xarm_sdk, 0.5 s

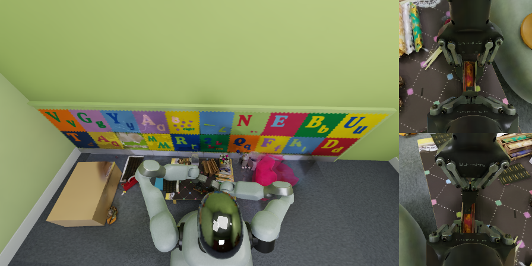R 386 26 16, 23 53 -82, 92 -40 0, 26. L 398 52 31, -8 -20 -98, -91 40 0, 0. Camera -105 51 1352, 65 0 -76, -2 -100 -2
right.set_servo_cartesian([386.0, 25.7, 15.7, -179.8, -34.9, 66.4])
right.set_gripper_position(219)
left.set_servo_cartesian([397.7, 51.9, 31.0, -179.8, -12.2, -113.9])
left.set_gripper_position(0)

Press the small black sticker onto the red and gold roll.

right.set_servo_cartesian([386.0, 25.7, 15.8, -179.8, -35.0, 66.5])
right.set_gripper_position(192)
left.set_servo_cartesian([397.7, 52.8, 26.4, -179.8, -12.2, -113.8])
